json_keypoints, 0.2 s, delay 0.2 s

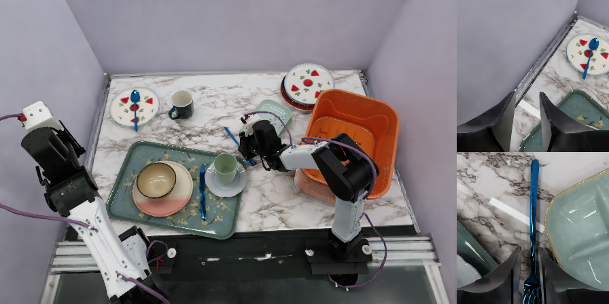R 376 -20 32, 65 51 -56, 54 -83 -13, 20. L 224 464 329, 78 56 -27, 58 -81 0, 28. Camera -167 35 948, 49 0 -87, -1 -100 -1
{"right": {"points": [297.4, -81.0, 99.2, 365.2, -3.2, 34.8, 386.7, -36.5, 29.6]}, "left": {"points": [130.3, 396.7, 360.8, 238.5, 444.2, 328.8, 210.5, 483.5, 328.7]}}

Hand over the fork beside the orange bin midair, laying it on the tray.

{"right": {"points": [292.1, -84.3, 77.9, 357.2, -9.4, 7.6, 377.4, -42.4, 2.1]}, "left": {"points": [130.2, 396.9, 360.7, 238.5, 444.2, 328.6, 210.5, 483.5, 328.5]}}
